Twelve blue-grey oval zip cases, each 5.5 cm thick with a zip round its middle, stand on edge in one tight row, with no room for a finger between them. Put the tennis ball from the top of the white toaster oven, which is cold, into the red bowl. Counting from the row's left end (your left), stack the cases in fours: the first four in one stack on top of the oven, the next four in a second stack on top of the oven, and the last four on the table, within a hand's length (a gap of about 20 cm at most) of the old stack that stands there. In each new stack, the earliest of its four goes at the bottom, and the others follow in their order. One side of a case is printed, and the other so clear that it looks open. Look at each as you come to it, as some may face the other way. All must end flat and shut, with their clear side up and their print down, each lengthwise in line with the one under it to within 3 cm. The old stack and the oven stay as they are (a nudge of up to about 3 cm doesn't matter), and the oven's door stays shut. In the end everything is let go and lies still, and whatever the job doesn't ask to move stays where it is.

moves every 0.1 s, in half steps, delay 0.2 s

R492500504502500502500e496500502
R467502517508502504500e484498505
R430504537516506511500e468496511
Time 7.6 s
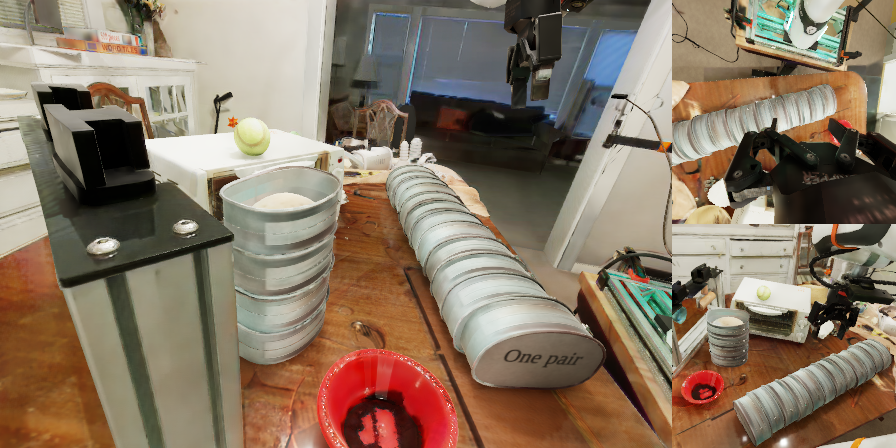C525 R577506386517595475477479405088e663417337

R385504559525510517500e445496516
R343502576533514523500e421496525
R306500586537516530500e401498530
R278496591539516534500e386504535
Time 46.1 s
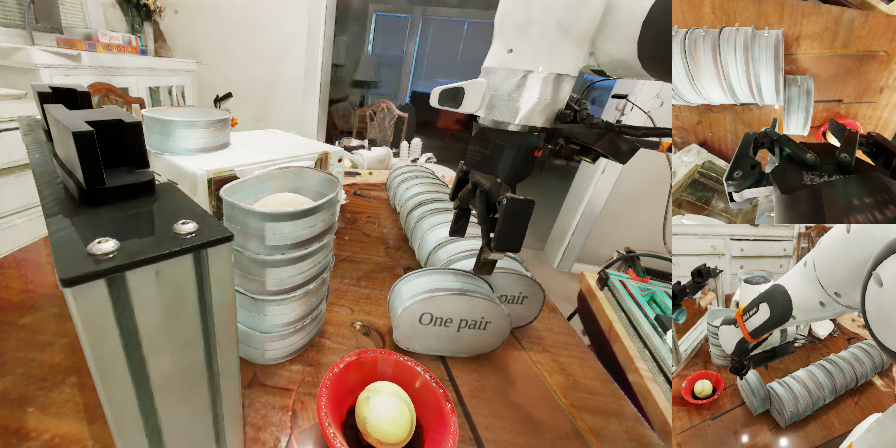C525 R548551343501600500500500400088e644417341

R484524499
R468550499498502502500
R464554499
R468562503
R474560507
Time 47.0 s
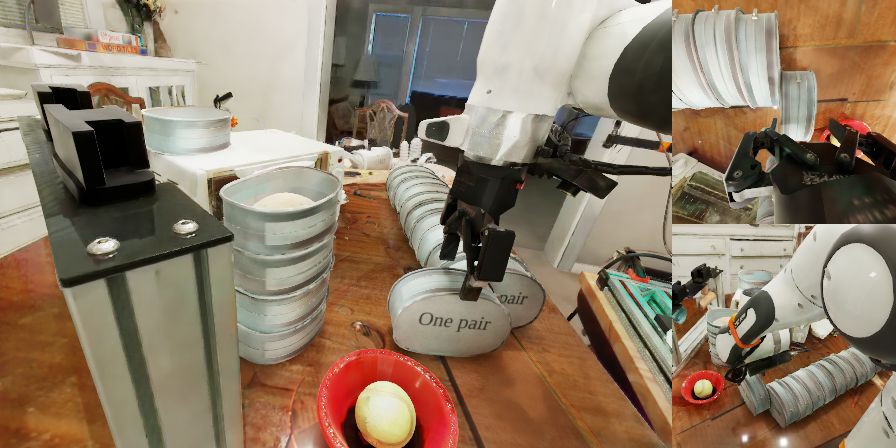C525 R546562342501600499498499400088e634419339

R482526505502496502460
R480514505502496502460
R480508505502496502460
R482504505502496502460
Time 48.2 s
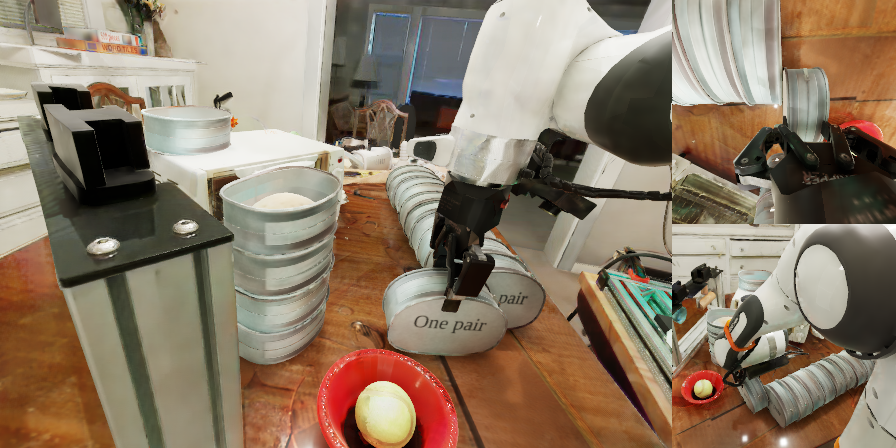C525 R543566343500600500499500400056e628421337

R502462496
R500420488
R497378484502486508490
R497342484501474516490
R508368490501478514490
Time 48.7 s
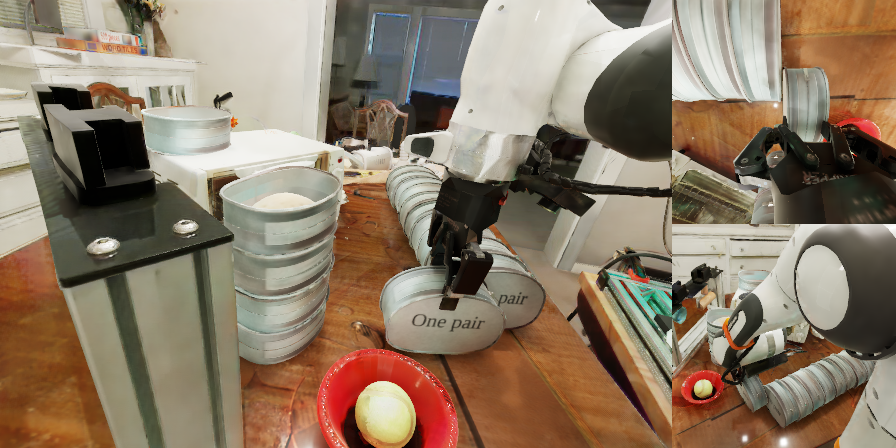C525 R541562341499600500502500400056e632420338

R524406495500486508490
R532450501500494502490
R536478503
R532490505
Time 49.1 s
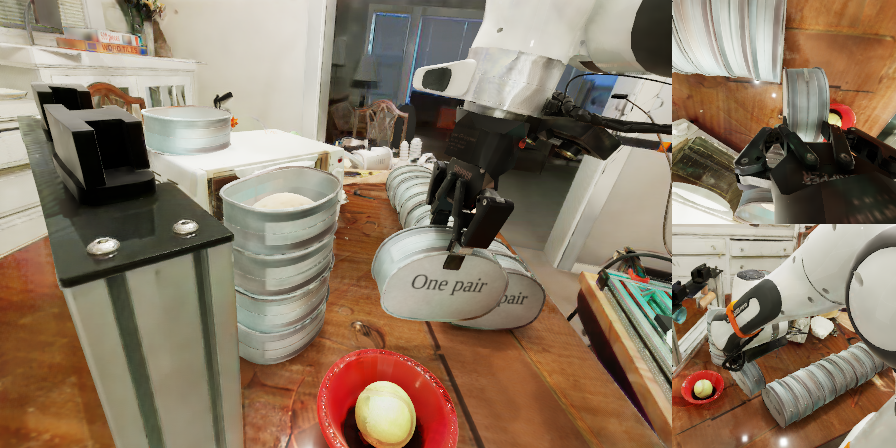C525 R538547339491600499510500401056e642418340

R530488507
R524486505
R516484505
R510488504
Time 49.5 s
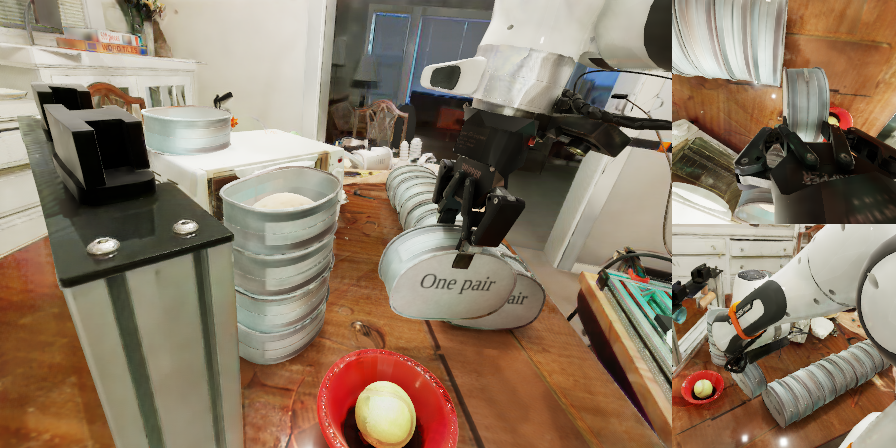C525 R541547340493600500512501401056e645417341

R504494504
hold
R498504500
R496504500
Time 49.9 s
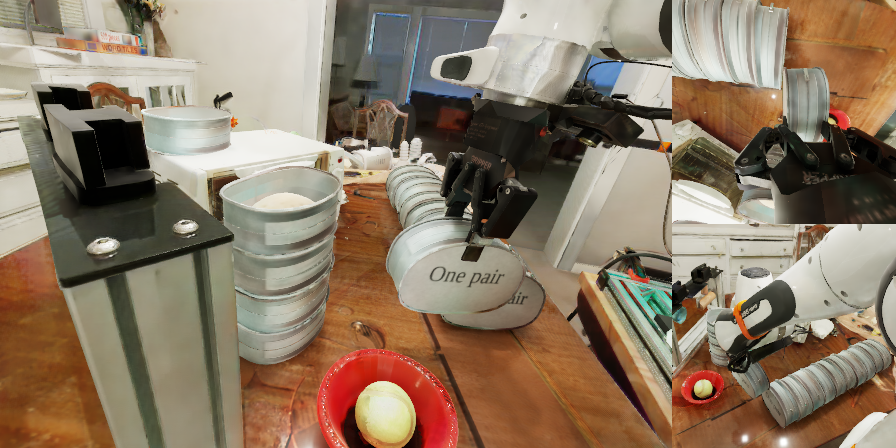C525 R542545340492600500512500401056e648417342

R496504498
R494504498
R494504498
R494504498
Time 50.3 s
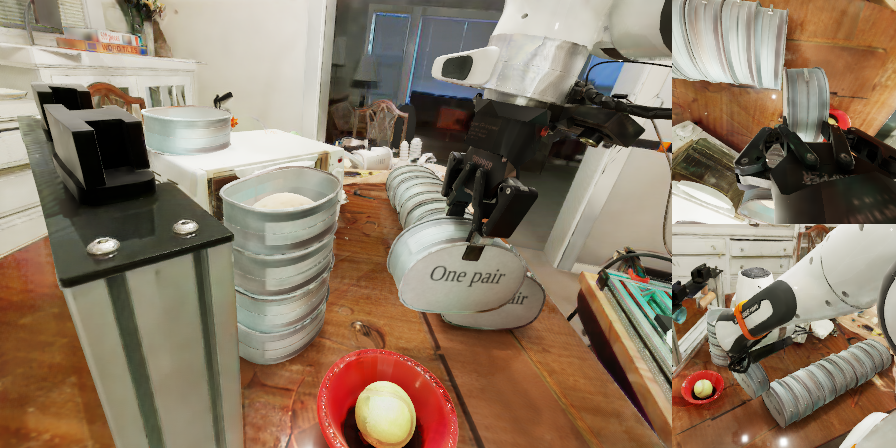C525 R543545340493600500511500401056e648417342

R494504498
R494502498
R494502498
R494500500
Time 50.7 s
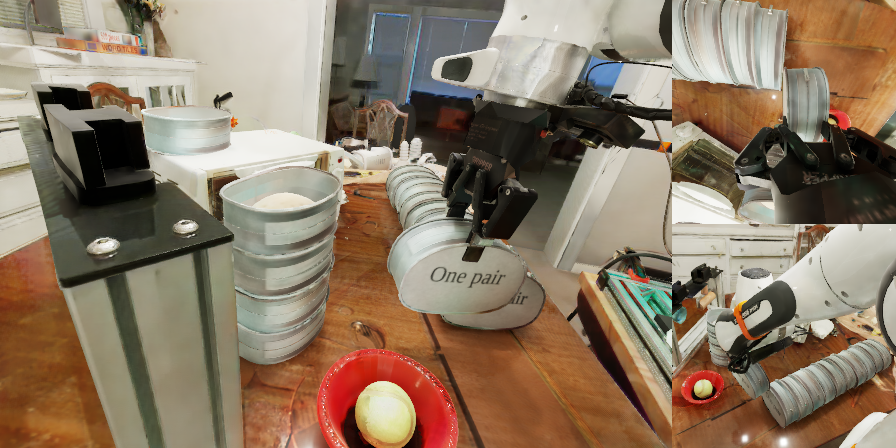C525 R543546340493600500511501401056e648417342

R494498500
R494498502
R496498502
hold
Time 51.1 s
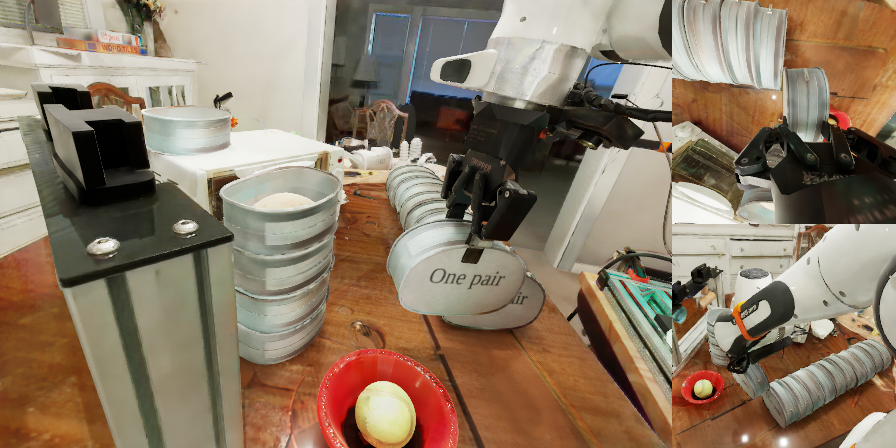C525 R542546340493600500511501401056e647417342

hold
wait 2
R490458502502488508490
R480416501503478518490
R470378507505470524490
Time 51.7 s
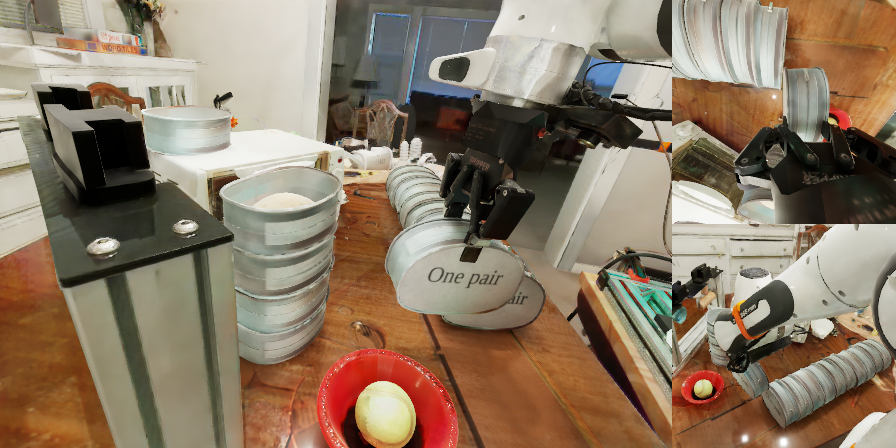C525 R542545340493600500511501401056e648417342

R468354511505464528490
R465348521507464528490
R461354530509466526490
R450368544511468526490
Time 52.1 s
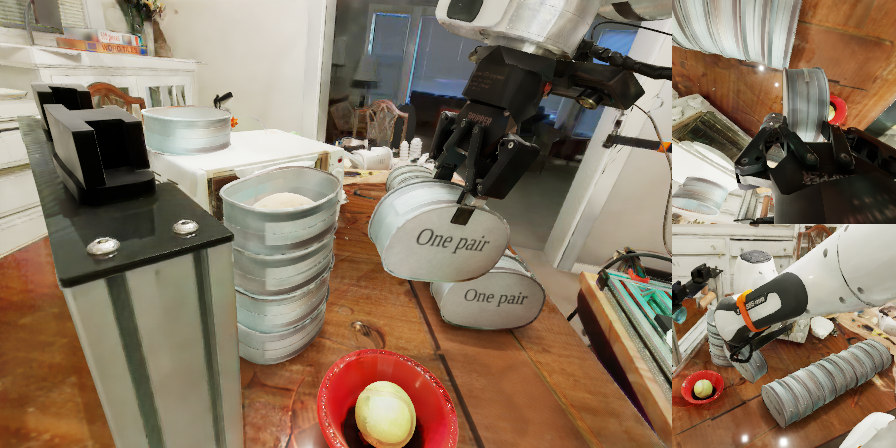C525 R534528341479598502524507403056e655417344

R440382554513468525490
R427400563515470523490
R415412571517472523490
R409432566517474523490
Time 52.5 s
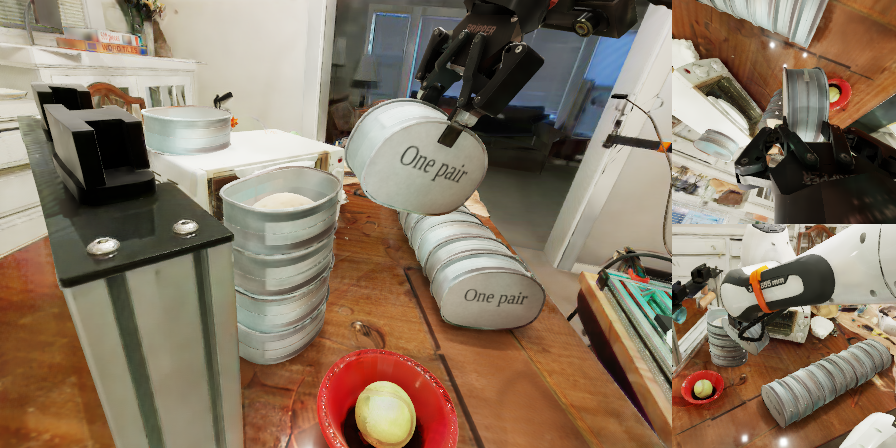C525 R524509347465594504535517408056e661418346

R407450562517476521490
R410466556517478519490
R410474554517480517490
R408478554519480517490
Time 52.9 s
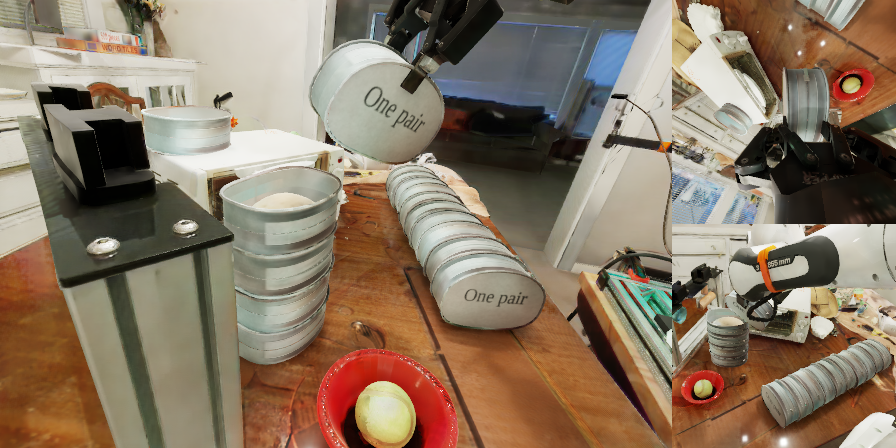C525 R513499357454589507542528413056e658417346

R408480552519482517490
R406484554519482517490
R404488554519482517490
R404490554519482517490
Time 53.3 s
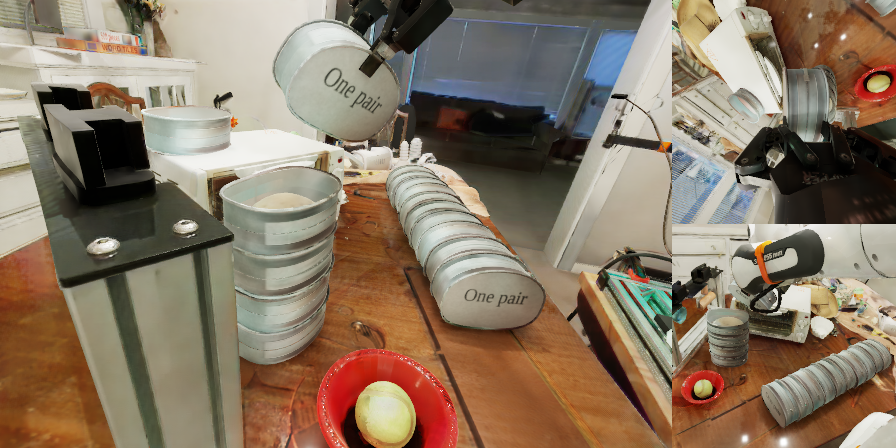C525 R501496365447584511545539420056e649417345

R402494554519482517490
R402496554519482517490
R402498554521482517490
R402498556525480519490
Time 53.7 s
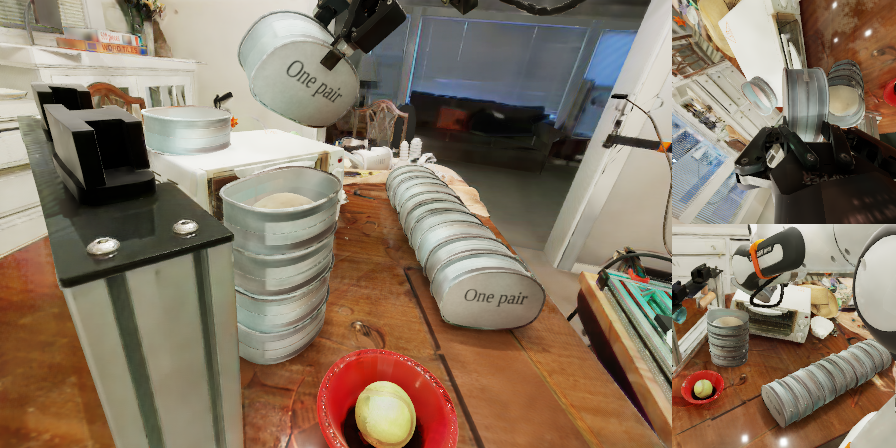C525 R489495372439578514547549427056e639418343

R402500558531478521490
R401502560535478521490
R403506564537480522490
R403510564539480522490
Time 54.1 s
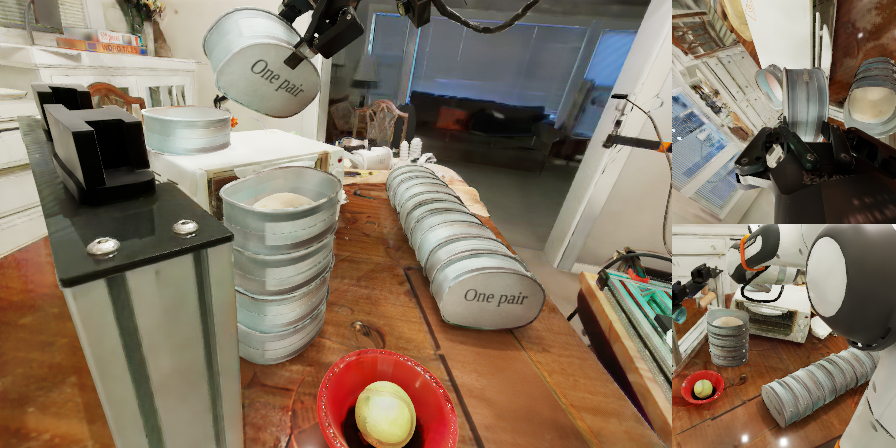C525 R476495379431571516549562438056e626422341

R403512566539480522490
R403512568541482522490
R403512570541484522490
R405512570541486524490
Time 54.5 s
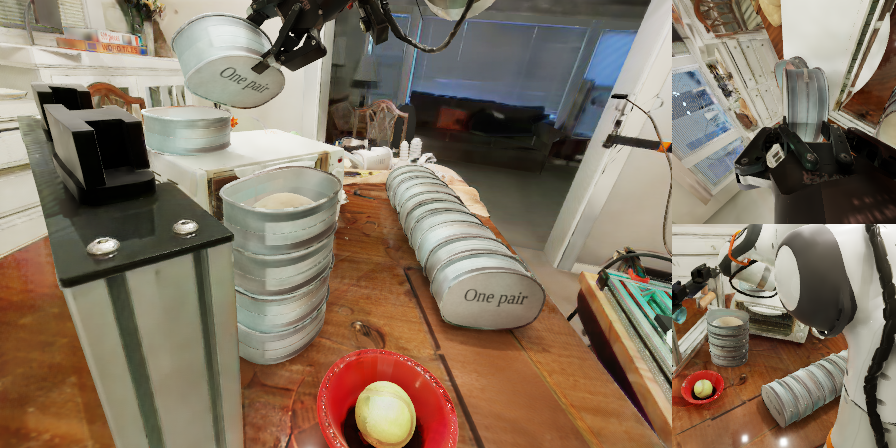C525 R464498386422560520548576456056e614428343

R405514568541488524490
R403516566541488524490
R401516564543488524490
R426532547531492517490
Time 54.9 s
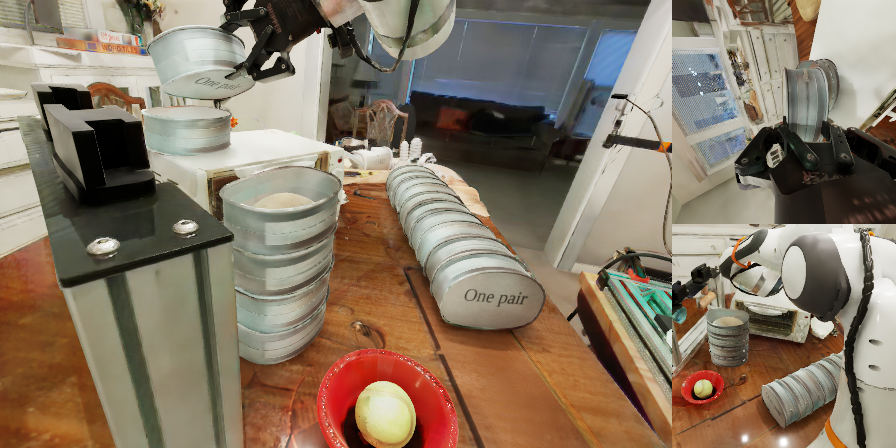C525 R452500394416548524543587475056e603437353

R451546532521496513490
R471542519512498508490
R484530509510498506490
R490510506508498504490
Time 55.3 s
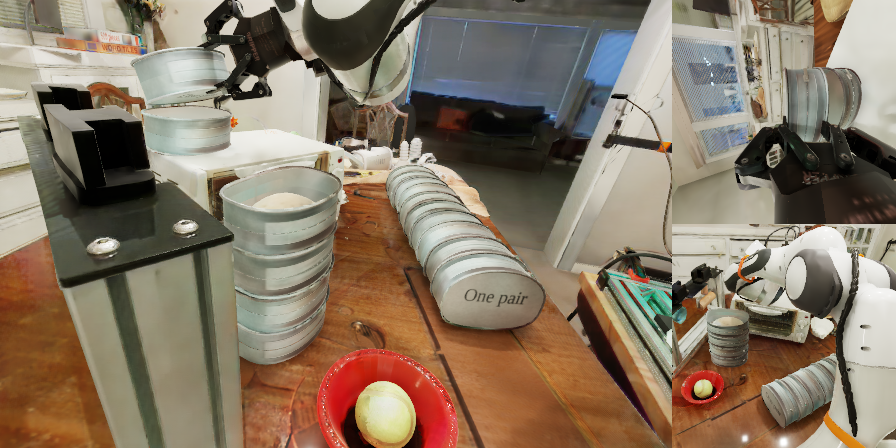C525 R444508399412541526538591486056e595446361

R494500506506500504490
R496498504506500502533
R496498504506500502533
R498498504506500500533
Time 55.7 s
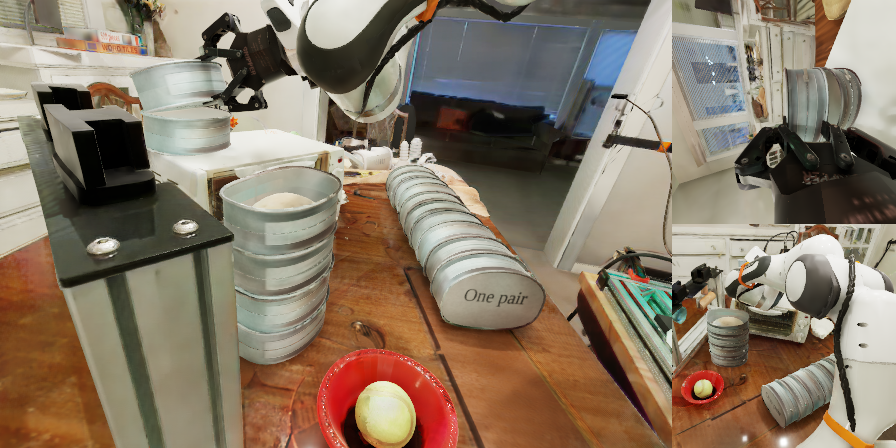C525 R443510399412539526537592487056e593449363

R498498504506500502525
R498496504506500502516
R498498502504500502507
hold
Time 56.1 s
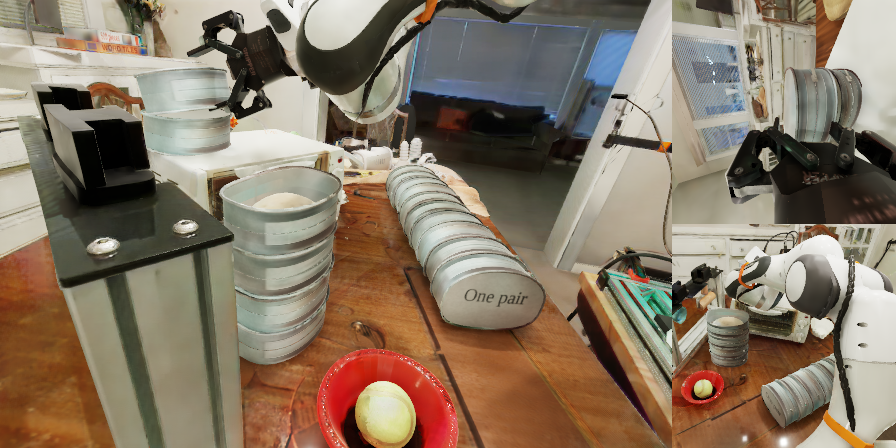C525 R443510400411538526536592488089e593450363

hold
hold
hold
hold
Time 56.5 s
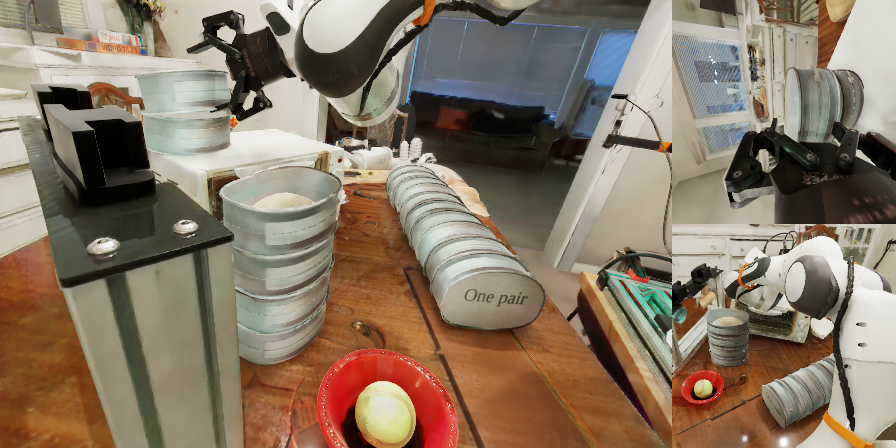C525 R442510400411538527536593489088e592450363

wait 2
R490502504496500490500
R476504509495500482500
R490504504495500482500
R510496492496500488500
R545494480496500492500
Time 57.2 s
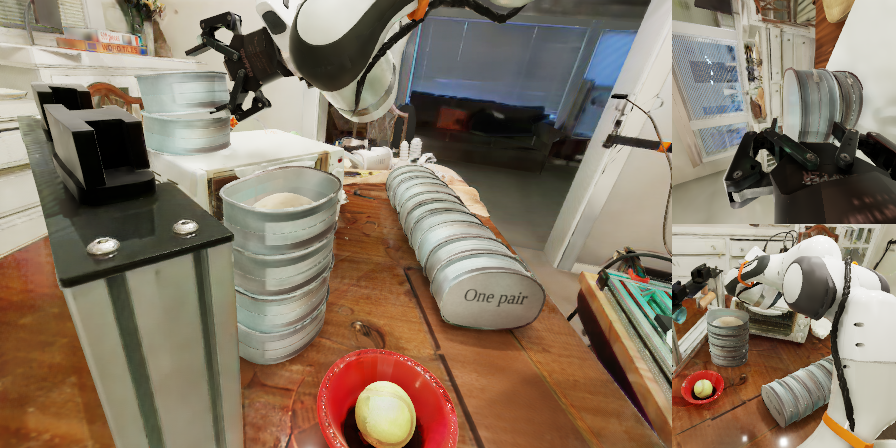C525 R441511401413542526540591488088e592450361

R571500479498500492500
R575500481496500492500
R591466476498500494500
R603432472498500494500
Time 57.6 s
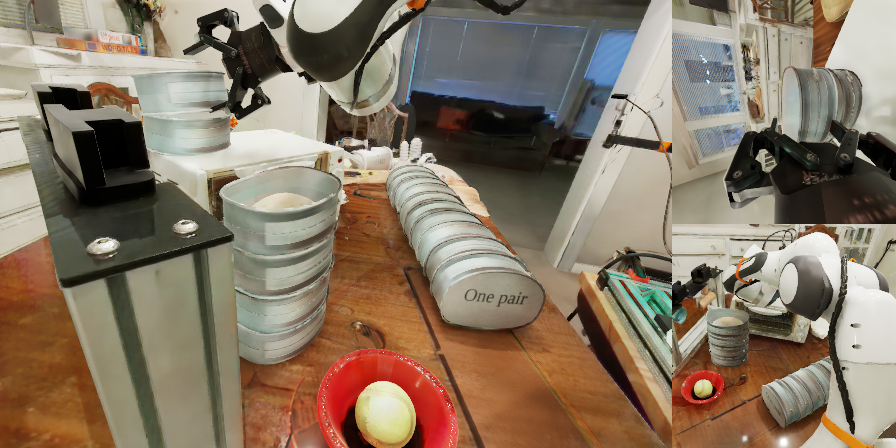C525 R443511399413543526541590488088e594447360

R589436474
R573454477496500494500
R555484482496500494500
R543508488494500492500
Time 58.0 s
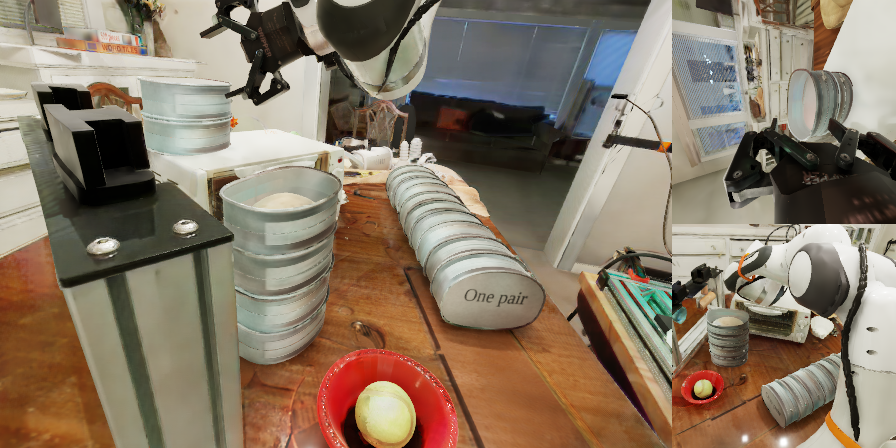C525 R451501397413542527540591489088e600440359

R532516493494500492500
R526514495494500494500
R522506495494500496500
R516502497
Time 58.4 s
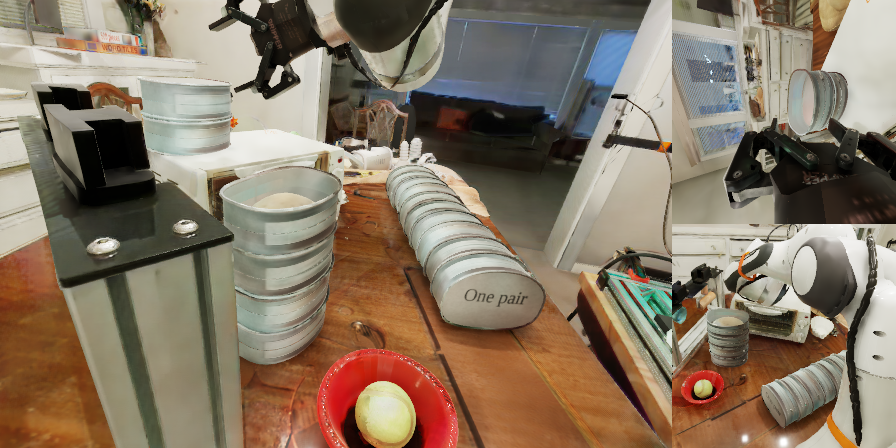C525 R454502396414543526542590489088e603437357

R510498496
R504498496
R498498496
R496500498
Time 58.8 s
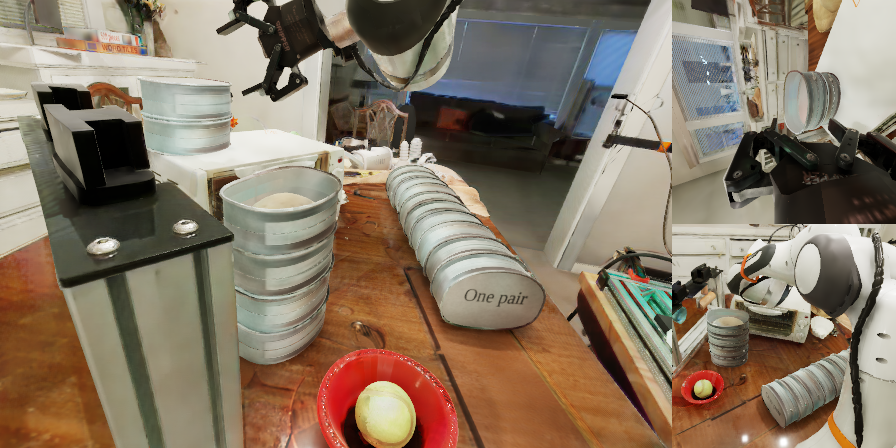C525 R457502396414545526543589487088e605436357

R494502500
R494502502
R494502504
R494502504
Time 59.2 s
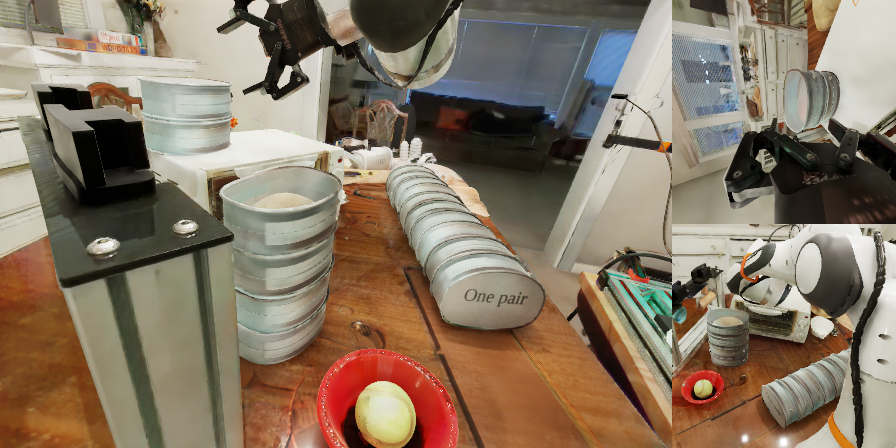C525 R457502396414545525543589487088e606435357

R494502504
R494502504
R494502504
R496502500e496502498
R500504492496500498500e502498494
R509508482490500494500e510490488
R521514471484500489500e521480481
R538516456479502485500e533468471
R558520446473504479500e550456460
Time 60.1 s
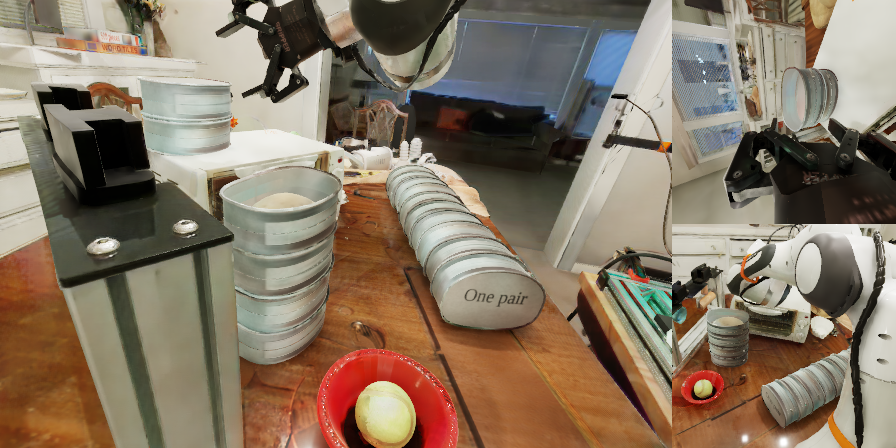C525 R457504394415548523545588483088e606435357

R583526439467508473500e566446451
R607530434463512468500e580440445
R629534433461518464500e593436440
R651540436460526460500e603436436
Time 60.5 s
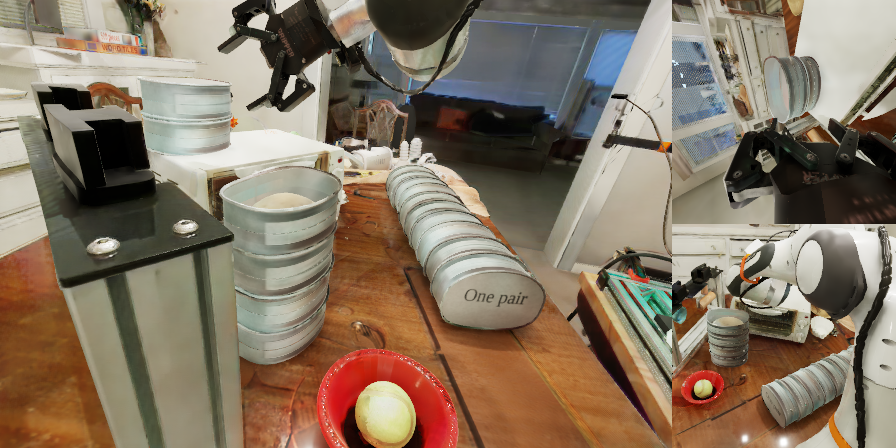C525 R462509386422560515554578470088e611431353

R673544439460532456500e613438435
R692548444460538454500e623442435
R710548449462544452500e631448437
R722548451464550452500e637456440
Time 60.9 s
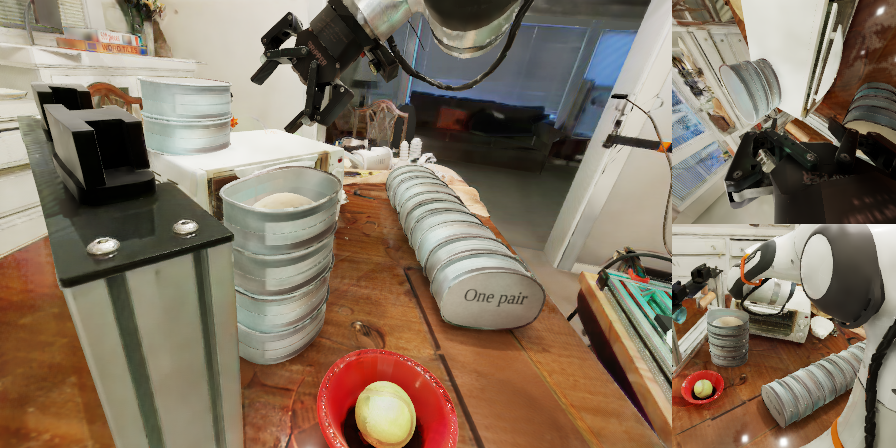C525 R481518377438578509564556447088e622424346

R732548454466554453500e643462442
R740546456470558453500e644472446
R742544458476560455500e646480450
R740540458480562457500e646488456
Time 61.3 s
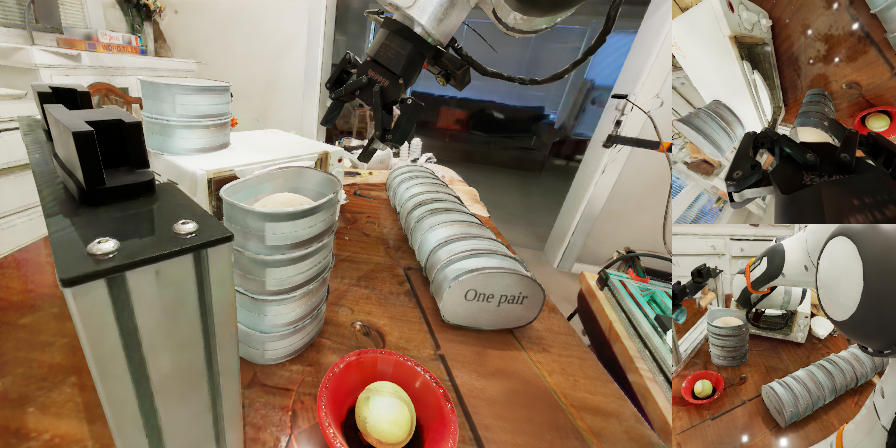C525 R512528370464593505558527423088e637419340

R734536458484562459500e644496462
R724532457488560461500e639502468
R710528459489556466500e631508473
R692524462493552470500e623514479
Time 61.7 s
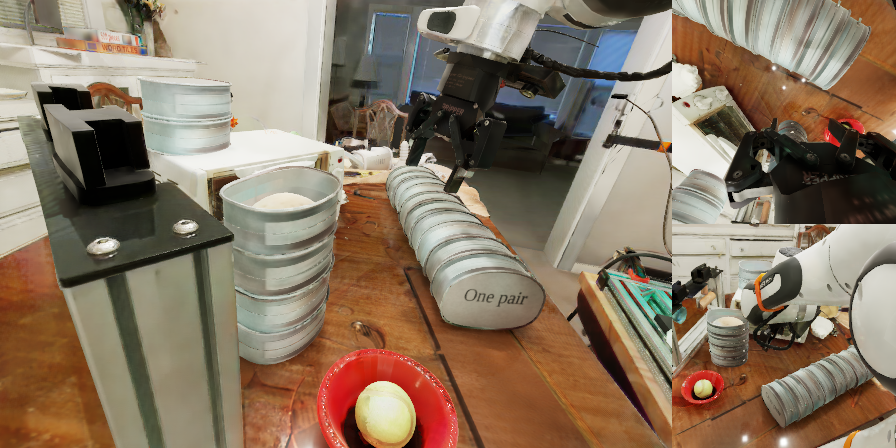C525 R545536366490599504535507407088e653417334

R670522463495546474500e613516483
R646518466497540478500e601518488
R619514469499532482500e586518492
R591508472498524488500e572518497
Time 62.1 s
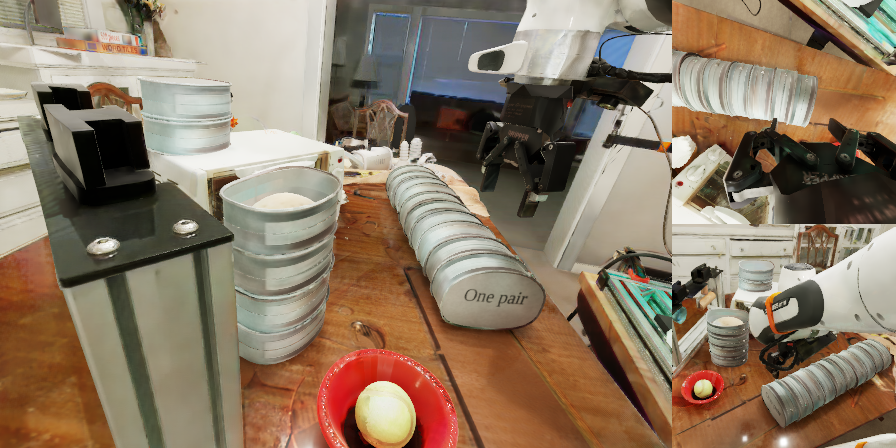C525 R572541362510600501511500401088e666418331

R561502476498516494500e556514498
R535498481498508498500e542510502
R517496487
R506494488
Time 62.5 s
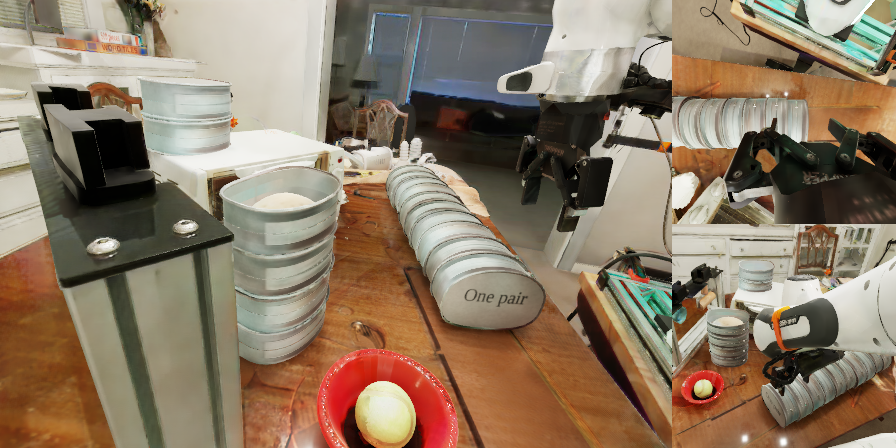C525 R583542360517599500500500400088e673419330

R502494490
R502494490
R502494490
R502496490
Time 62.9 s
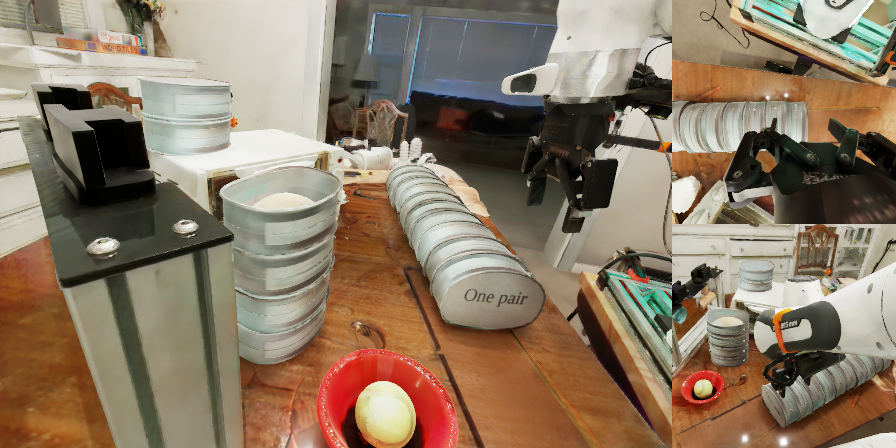C525 R584542359517599500500500400088e674420330

R502496492
R502498496
hold
hold
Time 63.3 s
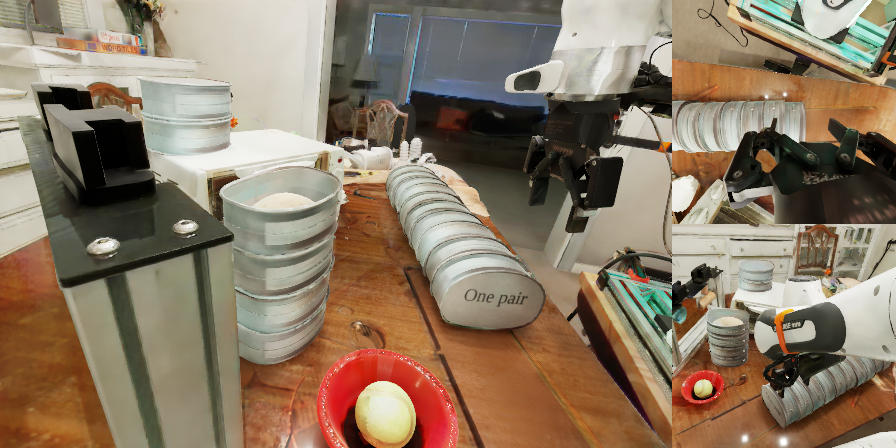C525 R584542358516599499500499400088e676420331

hold
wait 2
R514528503500500494500
R530552503500500488500
R530554505500500488500
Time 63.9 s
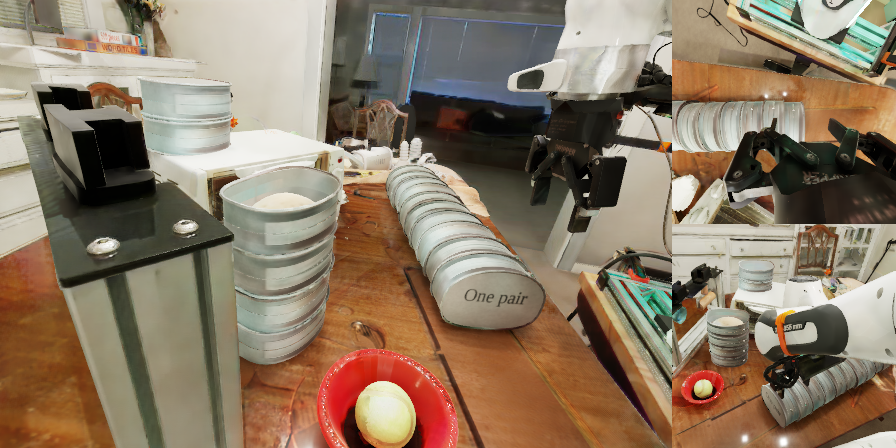C525 R584542358516599499500499400088e676420331

R532570507501500486500
R530578509500500488500
R522568511500500490500
R526576511500500488500
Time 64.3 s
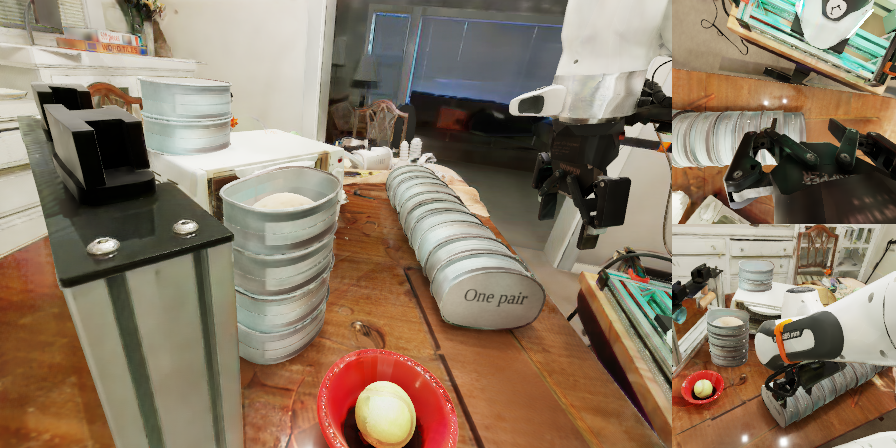C525 R591549358524597500501500400088e673419332

R529580513500500488500
R521568513500500490500
R512580510
R498588508
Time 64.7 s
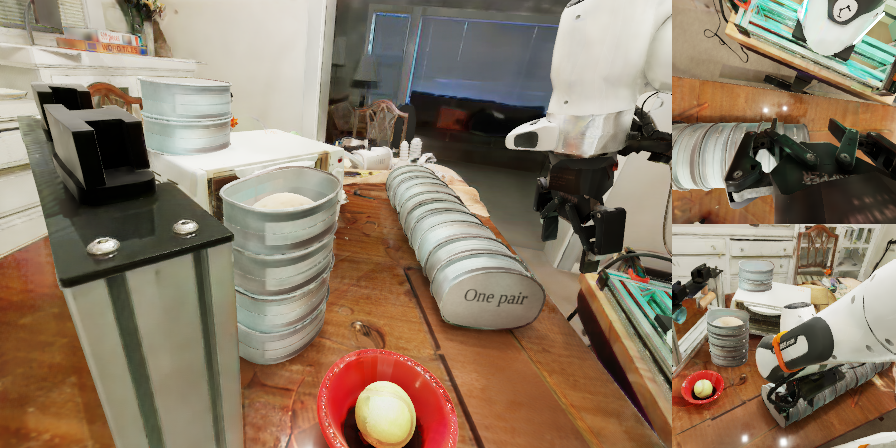C525 R597559358530595500501499400088e664418334

R494582508
R494574508
R462554506500500510500
R430536507499500520500
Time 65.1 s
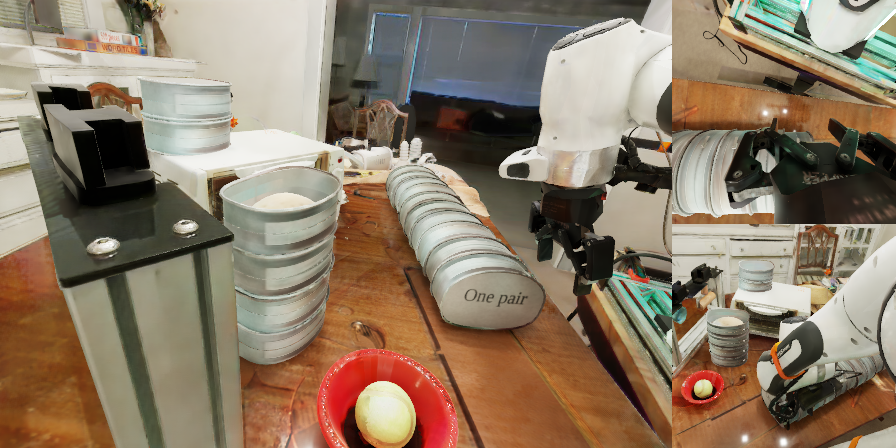C525 R598568358532595500502499400088e654417337

R414522506501500524500
R400514504499502526500
R392514500499502528500
R394514496497502528500
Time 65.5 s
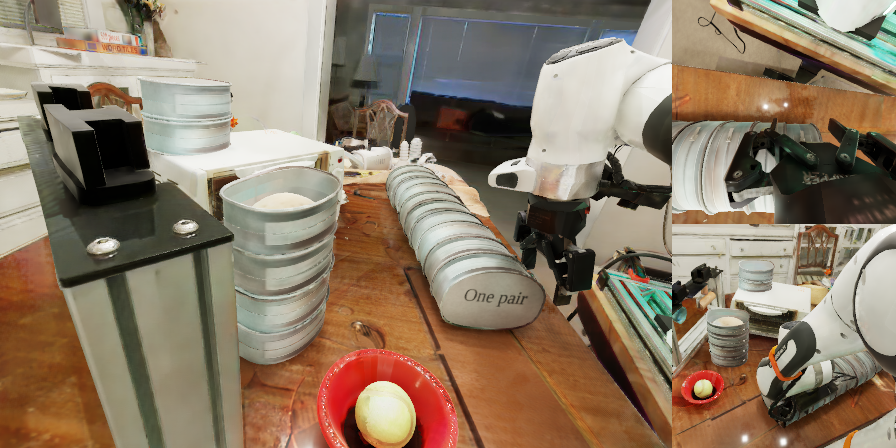C525 R589572360522597501502501400088e647417339

R392516494497500528500
R390518493497500528500
R394518494497500528500
R430492493495498518500
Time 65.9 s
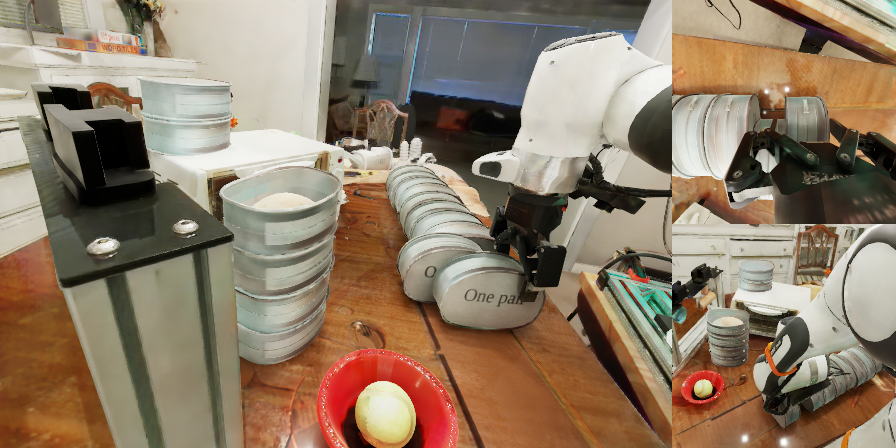C525 R575572359508600501501501400088e643417340

R464464491496498510500
R486462493498498506500
R500464494
R504476492498498504460
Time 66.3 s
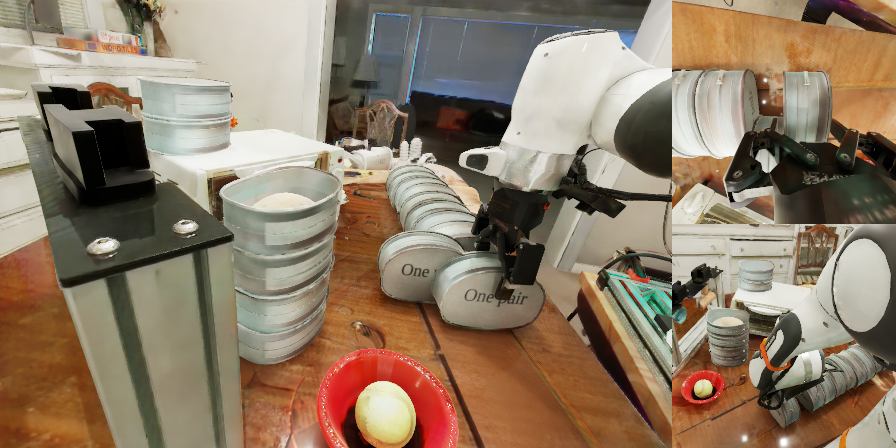C525 R568570359502600501500501400088e641418340

R506486492496498502460
R506494492496496502460
R504496492496496500460
R504498492496496500460
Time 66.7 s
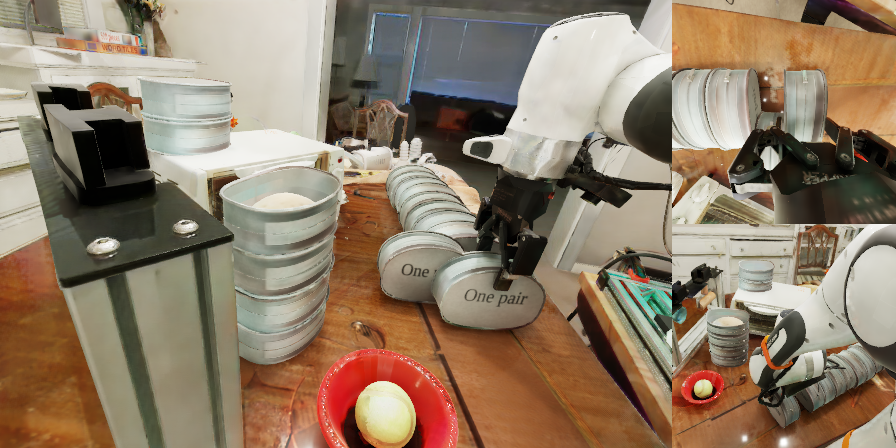C525 R568567359500600501500501400065e645417339

R502498492496498500460
R502498494498498500460
R502498496498498500460
hold
